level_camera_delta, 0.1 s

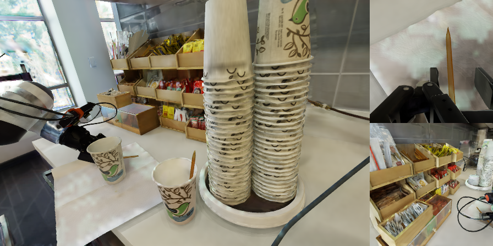R -278 315 522, 77 64 0, 1 -1 -100, 45. Camera 329, -5 39 92, 99 12 0

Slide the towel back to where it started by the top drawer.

R500503509502499501499
